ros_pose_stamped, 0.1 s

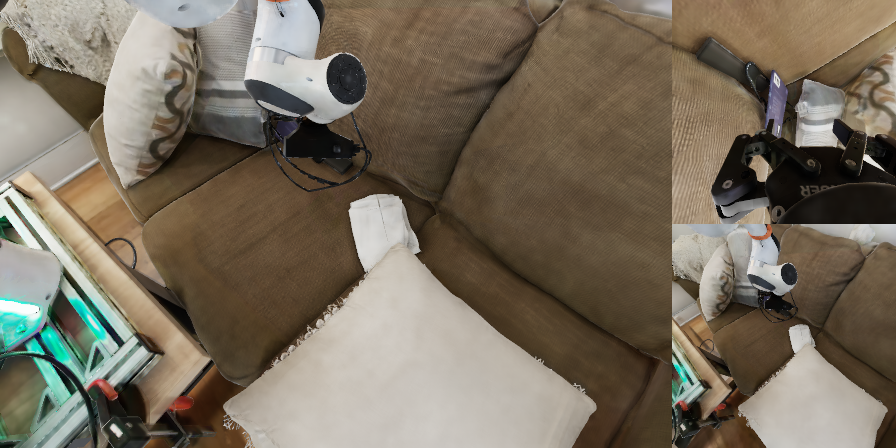R 591 -12 194, 16 69 -70, -73 56 38, 88. Camera 231 -527 741, 31 39 -86, 64 -76 -11
pose: {position: {x: 0.5914, y: -0.0119, z: 0.1936}, orientation: {x: -0.348, y: 0.854, z: 0.315, w: 0.224}}
gripper: {position: 0.0882}

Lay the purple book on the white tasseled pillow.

pose: {position: {x: 0.6121, y: -0.0073, z: 0.1384}, orientation: {x: -0.317, y: 0.838, z: 0.324, w: 0.303}}
